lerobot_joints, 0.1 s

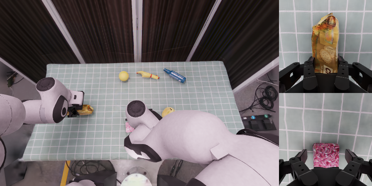R joints 19 19 15 -145 -18 163 85, 359 24 20, 0 0 -100, -98 -18 0, 80. L joints 40 15 -21 -148 15 161 44, 420 376 33, -1 -1 -100, -99 -11 1, 40. Camera 189 -4 894, 39 4 -92, 9 -100 0
{"right_j1.pos": 18.8, "right_j2.pos": 18.8, "right_j3.pos": 15.3, "right_j4.pos": -145.2, "right_j5.pos": -17.7, "right_j6.pos": 162.7, "right_j7.pos": 85.0, "right_grip.pos": 94, "left_j1.pos": 40.3, "left_j2.pos": 15.2, "left_j3.pos": -20.8, "left_j4.pos": -147.8, "left_j5.pos": 15.3, "left_j6.pos": 161.0, "left_j7.pos": 44.4, "left_grip.pos": 47}

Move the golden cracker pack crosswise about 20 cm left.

{"right_j1.pos": 18.8, "right_j2.pos": 19.1, "right_j3.pos": 15.3, "right_j4.pos": -145.0, "right_j5.pos": -17.7, "right_j6.pos": 162.8, "right_j7.pos": 85.1, "right_grip.pos": 94, "left_j1.pos": 39.6, "left_j2.pos": 15.7, "left_j3.pos": -19.9, "left_j4.pos": -147.2, "left_j5.pos": 16.6, "left_j6.pos": 161.3, "left_j7.pos": 44.8, "left_grip.pos": 30}
